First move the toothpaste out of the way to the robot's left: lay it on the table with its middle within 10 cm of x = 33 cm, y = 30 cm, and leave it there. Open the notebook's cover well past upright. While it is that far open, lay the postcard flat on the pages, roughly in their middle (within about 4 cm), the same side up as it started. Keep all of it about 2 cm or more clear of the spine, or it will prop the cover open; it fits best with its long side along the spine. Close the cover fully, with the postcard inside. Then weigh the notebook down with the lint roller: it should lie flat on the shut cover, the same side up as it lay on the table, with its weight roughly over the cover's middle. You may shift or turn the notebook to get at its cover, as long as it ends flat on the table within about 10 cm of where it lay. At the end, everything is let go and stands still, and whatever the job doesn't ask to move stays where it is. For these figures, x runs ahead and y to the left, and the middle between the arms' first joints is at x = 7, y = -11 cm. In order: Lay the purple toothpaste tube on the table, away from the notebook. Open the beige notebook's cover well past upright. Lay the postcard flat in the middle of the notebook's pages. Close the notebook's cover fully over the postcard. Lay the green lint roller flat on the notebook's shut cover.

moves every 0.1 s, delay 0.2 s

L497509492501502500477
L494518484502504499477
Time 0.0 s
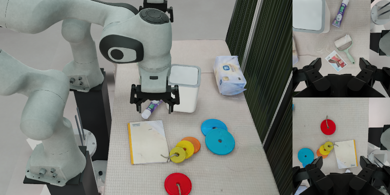C545 R503676412501600502400501505085e383594417 L506679534499600499400499507085e388594542

L492525477503505499480
L491525477503504498490
L491523478503504499500
L491524477503505498500
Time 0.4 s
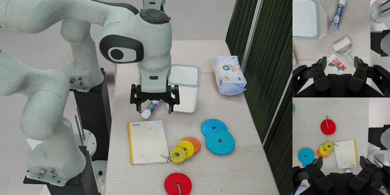C545 R503676412501600502400501505085e383594417 L503687527500600503401500514062e388595542

L492525477503505499500
L493525477503504499500
L493525477503504499500
L493525476502505499500
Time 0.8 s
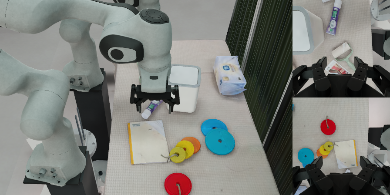C545 R503676412501600502400501505085e383594417 L499697518502600508402500521062e389594543

L493525476502505499500
L495525477503505499500
L496525477503504499500
L496526477503504499500
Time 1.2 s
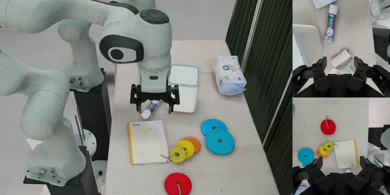C545 R503676412501600502400501505085e383594417 L497707508504599511404501529062e395591541

L498526477503505499500
L499526476504505498500
L501525476503505499500
L503525477503505499500
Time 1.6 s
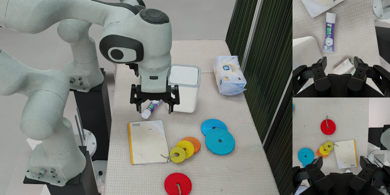C545 R503676412501600502400501505085e383594417 L495718499507599515407501536062e406588536

L504515488502502499500
L504513489502502499500
L504511489502503499500
L504516485502503499500
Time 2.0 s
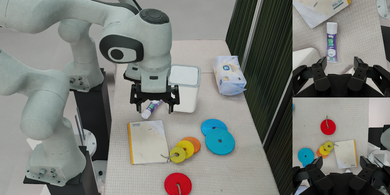C545 R503676412501600502400501505085e383594417 L496726492509598519409501541062e420587530

L504512490
L504507494501501500500
L502506494
L502508492501501500500
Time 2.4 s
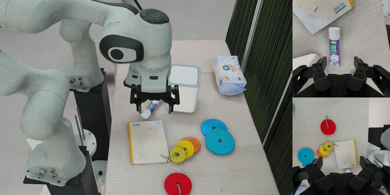C545 R503676412501600502400501505085e383594417 L497730488510598520410500544062e426587528

L503507494
L503505495501501499500
L502505495
L502506494501501500500
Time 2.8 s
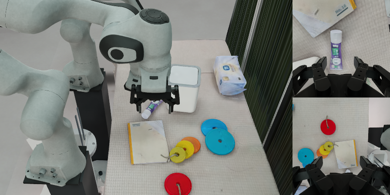C545 R503676412501600502400501505085e383594417 L497732486510597521411500545062e431587527

L502505496
L502503499
hold
hold
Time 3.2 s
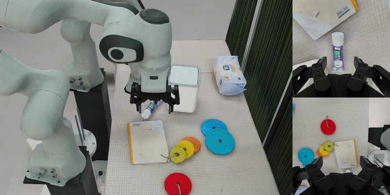C545 R503676412501600502400501505085e383594417 L498734484511597522411499546062e435588527

hold
L502508500500501499500
L505516499
L506525499
L507526500499501501500
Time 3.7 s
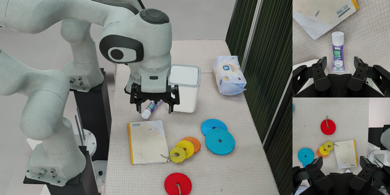C545 R503676412501600502400501505085e383594417 L498736485512597522412500547062e439589527

L506523501
L503521502
L502512500500500499460
L501504499500500500460
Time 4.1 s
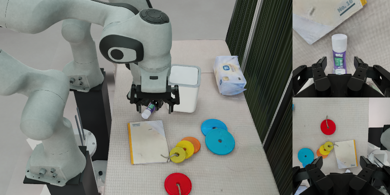C545 R503676412501600502400501505085e383594417 L500746485511597521412500548062e452592527

L501499499500500500460
L500500500500500500460
L500501500500500500462
L500501500500500500466
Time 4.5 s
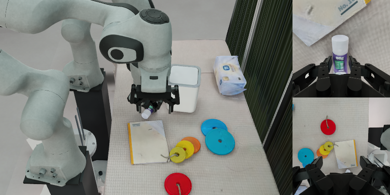C545 R503676412501600502400501505085e383594417 L500747485511597521412500548035e455593527

L497487505500500500466
L494474509500500500466
L491462513
L490463512
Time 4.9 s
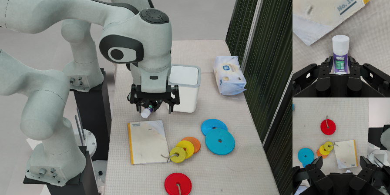C545 R503676412501600502400501505085e383594417 L499741487511597521412500548034e445591527

L493481506
L498494501
L500503499
hold
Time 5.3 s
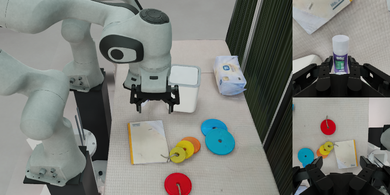C545 R503676412501600502400501505085e383594417 L497733490512597521412500548034e430587527

L502499499
hold
hold
hold
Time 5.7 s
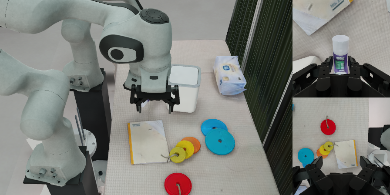C545 R503676412501600502400501505085e383594417 L497734490511597521412500548034e430587527

hold
L502499513500496500490
L503497525500493500490
L504496535500491500490
L503495533500491500490
L504496532500491500490
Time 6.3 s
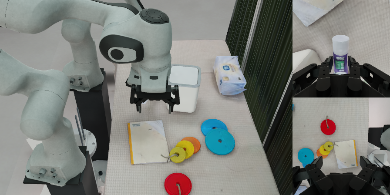C545 R503676412501600502400501505085e383594417 L499733500509597522407500538034e428587529

L504496533500491500490
L504496534500491500490
L503496533500491500490
L504495533500491500490
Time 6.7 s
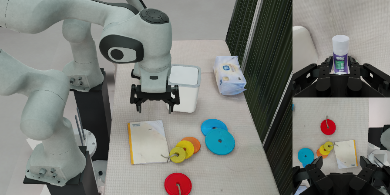C545 R503676412501600502400501505085e383594417 L500732512507597524403500526034e424587530

L504495533500491500490
L502496533499491501490
L501497533499491501490
L500498534500491500490
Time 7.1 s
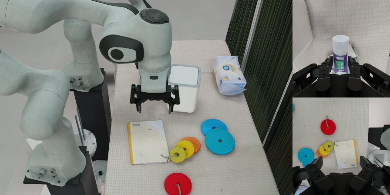C545 R503676412501600502400501505085e383594417 L502730527502597524401500511034e421586532

L499498534500491500490
L497499534500491500490
L497500534500491500490
L496500534501491500490
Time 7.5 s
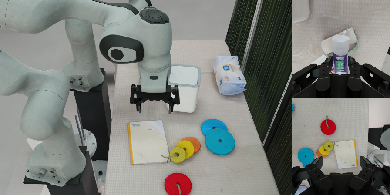C545 R503676412501600502400501505085e383594417 L501730540499597524400500498034e420586532

L495501533500491500490
L493501533500491499490
L492502533500491499490
L491503533500492500490
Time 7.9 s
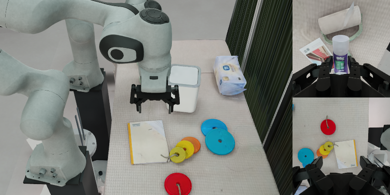C545 R503676412501600502400501505085e383594417 L499730554496597524401499484034e421586533

L491503532500492500490
L491504532500492500490
L490505531500491500490
R499512500500499500465 L490505531500491500490
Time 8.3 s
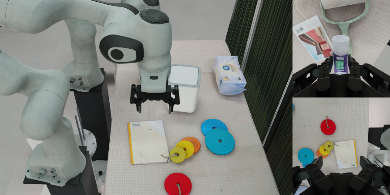C545 R503676412501600502400501505085e383594417 L495731567493597523404500471034e422586535

R498524500500498500465 L491505531500491500490
R498535501499497500468 L491505532500491500490
R500535501499496500478 L490505532500492500490
R500533501499496500488 L491507531500492499490
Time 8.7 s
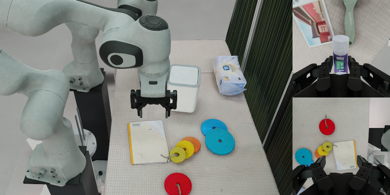C545 R502684412501600502400501503062e384594416 L490733580489597522409499458034e426586538

R499533500500497500500 L491510530500492499490
R498533500500497500500 L493519523500494500490
R499533500500497500500 L496525516500496500490
R500533500499497500500 L500528507
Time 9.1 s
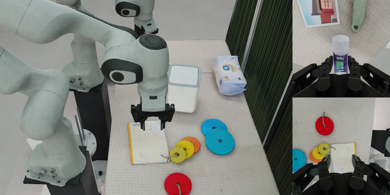C545 R501698412500600501400500498050e389592416 L486737592487597521415500448034e433587545

R500534500499496500500 L501527503
R499534501499496500500 L502516502
R499533501500497500500 L502507501
R499531500500497500500 L501499501500500500526
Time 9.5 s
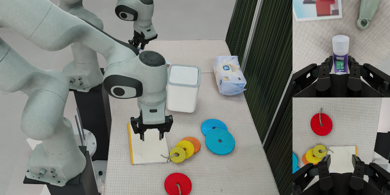C545 R500712413500600500400500493050e398589415 L486747594487597520415500447034e442589555

R499530500500497500500 L500499500500500500526
R500518500 L500499500500500500526
R501506500 L500498500500500500518
R502497500 L500489500500500500509
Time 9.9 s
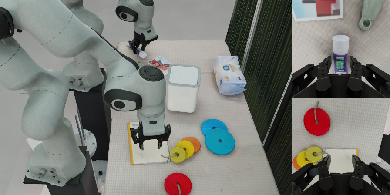C545 R499723413499600500401499489050e407587415 L486747594487597520415500447052e442589556

L499482499
L499479499
L499489498
L500493498
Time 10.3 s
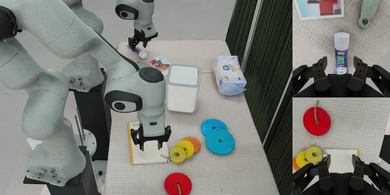C545 R499723413500600500401500489050e408587415 L486741594487597521415501447060e439588552

L501493499
L501490499
L500491499
L500493499
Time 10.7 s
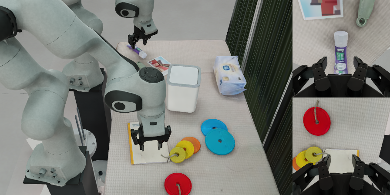C545 R499723413500600500401500489050e408587415 L486738594487597521415500447060e435587547

L500493499
L500492499
L499495499
L500498500
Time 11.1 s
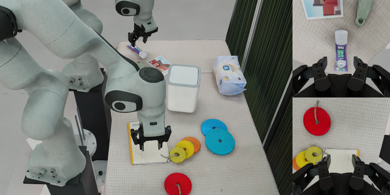C545 R499723413500600500401500489050e408587415 L486735594487597521415500447060e432586544

hold
hold
hold
R500512498 L505501493495493499480
R500525497 L511502486491486497480
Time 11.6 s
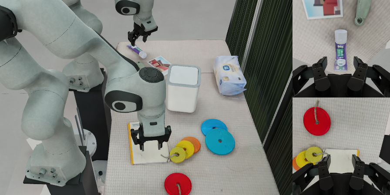C545 R499723413500600500401500489050e411586415 L486735594487597521415500447060e431586544

R501536496 L515501482489484497483
R501536496 L514501483490485497493
R501532497 L513501483490485496500
R501532497 L513502483490484496500
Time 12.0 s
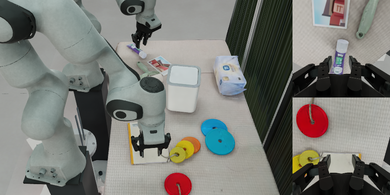C545 R499735412499600500401499490050e424586414 L491735588489599505429495430040e432586545

R502528498 L513502482489484496500
R502525499 L514501483489485496500
R502516500 L514501484490485496500
R501511500 L513501484490484497500
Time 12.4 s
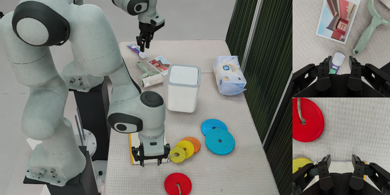C545 R499748411499600500401499489050e441589414 L496736580496599486450486415040e434587546

R501504500 L514501483490484496500
L515501484490484496500
R497499509 L514502483490485496500
R494499518 L514502483490485496500
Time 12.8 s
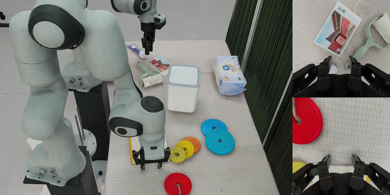C545 R500750411499600500401499489050e446590415 L501736574505597474468477408040e436587547

R490499525 L514501484490484496500
R490499524 L514501484490484496500
R491500522 L514502484490484496500
R491500523 L514502484490484495500
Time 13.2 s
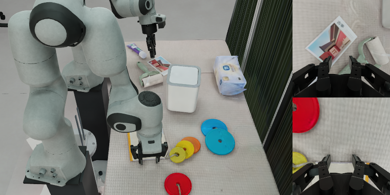C545 R497750419499600500401499489050e445590417 L506736567517591463489464407040e439587547

R491499523 L514502484490485495500
R491499522 L514501485490485496500
R495499512 L514502485491484496500
R497500504 L514501484491484496500
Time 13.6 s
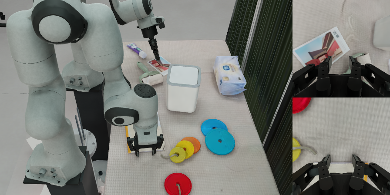C545 R494750428499600500401499489050e443590419 L512737560532584455508451413040e442588548

R504488501500500499535 L512502484491485496500
R506479504500500499535 L510502487492488497500
R506476506499500500532 L508502492495491498500
R503484508499500501523 L505501495498496499500
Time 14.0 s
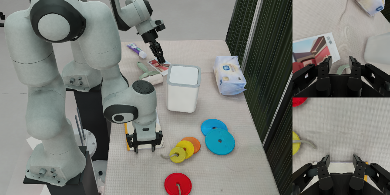C545 R495746430501600500401501489062e439589419 L517737554546576453523439424040e444589548

R503491508500500501514 L502500498
R503492507
R502492506
R501493505
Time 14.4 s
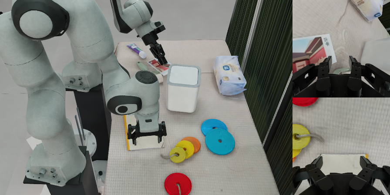C545 R496741433500600500401500489085e431587418 L518737553548574454525438426040e445589548

R501494505
R501494505
R501493505
R500495504
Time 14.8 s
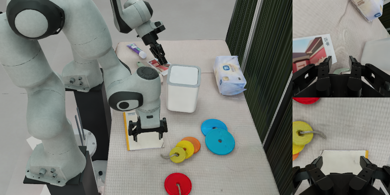C545 R497738435500600500401500489085e429586418 L518737553548574454525438426040e445589548

R500497502
hold
hold
hold
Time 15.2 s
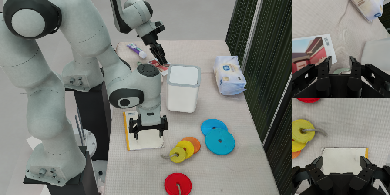C545 R497737436500600500401500489085e427586418 L518737553548574454525438426040e447590549

L500510500
L501520501
L501524501
L503519501
L502507500
hold
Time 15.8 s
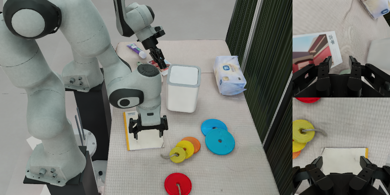C545 R497737435499600500401499489085e427586418 L518745553548575454525438426040e454592552

L509500508
L517500517
L522500527
L519501530
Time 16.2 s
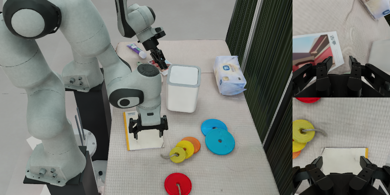C545 R497737435499600500401499489085e427586418 L522745556549574454525438426040e457594554

L514501531
L511501532
R502502508493498500500 L507501533
R503504515487496501500 L504501535
